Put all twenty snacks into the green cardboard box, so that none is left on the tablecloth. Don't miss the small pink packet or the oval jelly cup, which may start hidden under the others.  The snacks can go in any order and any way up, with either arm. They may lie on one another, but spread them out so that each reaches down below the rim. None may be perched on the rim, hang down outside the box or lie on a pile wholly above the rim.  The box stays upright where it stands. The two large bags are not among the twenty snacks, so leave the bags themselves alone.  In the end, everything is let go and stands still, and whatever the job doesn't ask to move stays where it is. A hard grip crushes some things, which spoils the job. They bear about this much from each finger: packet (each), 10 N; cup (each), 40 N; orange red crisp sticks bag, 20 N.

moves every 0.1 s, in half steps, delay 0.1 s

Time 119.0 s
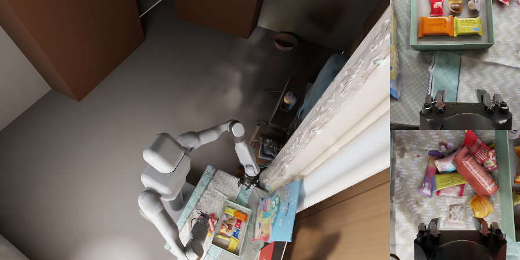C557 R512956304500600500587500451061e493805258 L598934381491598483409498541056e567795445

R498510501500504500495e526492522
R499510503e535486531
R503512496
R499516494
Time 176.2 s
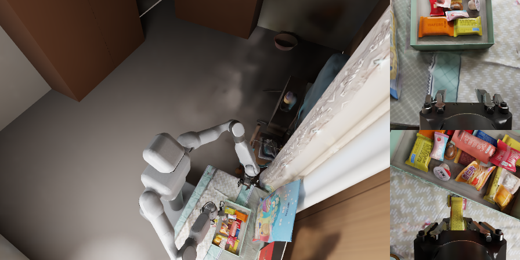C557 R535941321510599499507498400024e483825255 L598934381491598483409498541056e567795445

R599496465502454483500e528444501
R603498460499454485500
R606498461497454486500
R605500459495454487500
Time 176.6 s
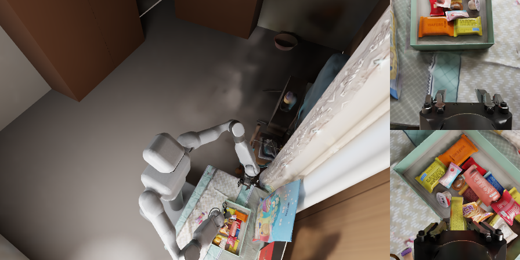C557 R555940317521597508543498410024e488816256 L598934381491598483409498541056e567795445

R607500458490454490500e568446545
R608500456487456489500e575446559
R610504455485454490500
R604516453484456495500
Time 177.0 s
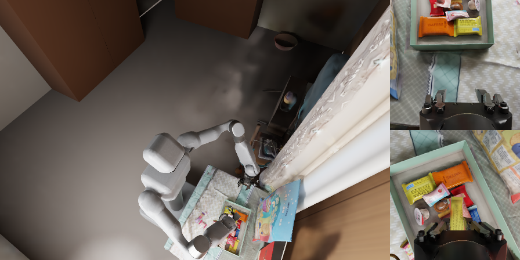C557 R575940311525596512572490431024e500808266 L598934381491598483409498541056e567795445

R584532462482456496500
R563544469484456495500e531546554
R527550479490474499500e508556527
R516542487
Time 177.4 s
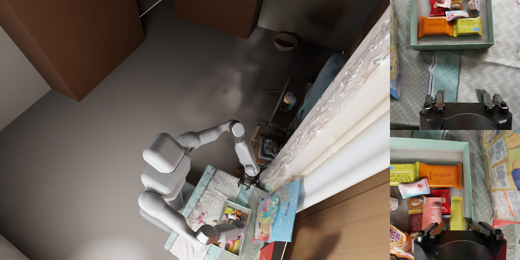C557 R589947306524597510589482459024e509812278 L598934381491598483409498541056e567795445

R508528498
R504520500
R501510497500500500512e490526494
R499506498500500500512e487524489
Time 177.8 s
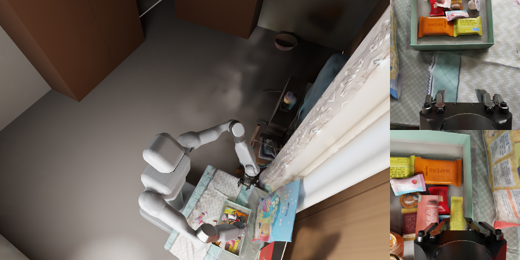C557 R591953305524597509590481460026e509818280 L598934381491598483409498541056e567795445

R502502499500502500509
hold
hold
hold
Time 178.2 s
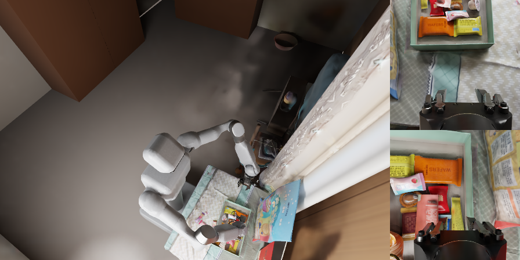C557 R591953305524597509590481460036e508820279 L598934381491598483409498541056e567795445

hold
R498486501
R498470501
R486446503498484496500
R470432507497470495500e473444446
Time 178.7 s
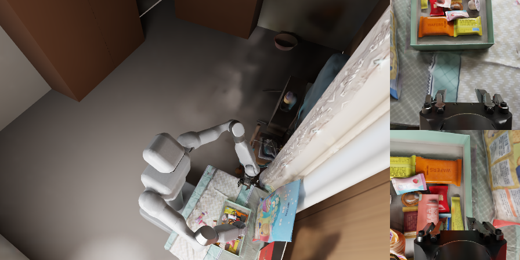C557 R590949305524597509591481462036e507817276 L598934381491598483409498541056e567795445

R430448513494458494520e458448434
R402464528494454494520
R380486535495452498514
R381496532493452499500
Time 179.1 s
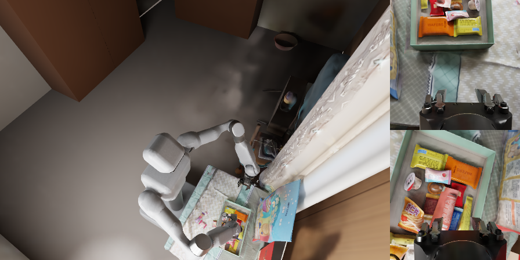C557 R577940306526596511596475491054e500806265 L598934381491598483409498541056e567795445

R379500524489454501500e469474467
R377500525488454502500e471476472
R379500529488454507500
R381498528486452508500
